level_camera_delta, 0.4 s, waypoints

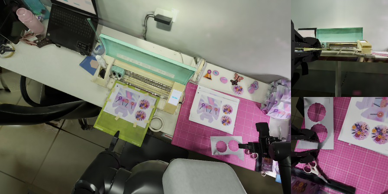R 604 1003 -66, -1 100 0, 100 1 1, 21. L -170 1011 13, 38 1 93, 0 100 -1, 2. Camera 1051, 0 97 24, 100 0 0

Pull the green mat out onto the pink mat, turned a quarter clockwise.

R527492519500555499497 L484457466500500500498
